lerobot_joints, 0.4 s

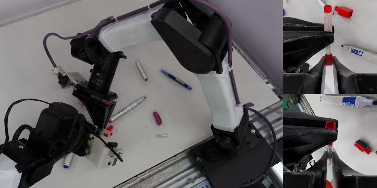R joints 34 116 76 -54 -52 -6, 190 -21 78, -48 62 -62, 38 -49 -79, 8. L joints -59 84 36 1 -3 86, 224 17 78, 39 -56 -73, -44 59 -68, 12. Camera -110 6 718, 45 -23 -86, -46 -89 0
{"right_j1.pos": 33.8, "right_j2.pos": 116.4, "right_j3.pos": 76.2, "right_j4.pos": -54.2, "right_j5.pos": -51.9, "right_j6.pos": -5.5, "right_grip.pos": 10, "left_j1.pos": -59.0, "left_j2.pos": 83.7, "left_j3.pos": 35.5, "left_j4.pos": 0.8, "left_j5.pos": -2.7, "left_j6.pos": 86.2, "left_grip.pos": 14}

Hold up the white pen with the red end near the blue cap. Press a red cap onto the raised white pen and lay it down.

{"right_j1.pos": 33.9, "right_j2.pos": 116.1, "right_j3.pos": 75.6, "right_j4.pos": -54.5, "right_j5.pos": -52.0, "right_j6.pos": -5.8, "right_grip.pos": 39, "left_j1.pos": -59.2, "left_j2.pos": 84.2, "left_j3.pos": 35.8, "left_j4.pos": 0.7, "left_j5.pos": -4.7, "left_j6.pos": 85.2, "left_grip.pos": 0}
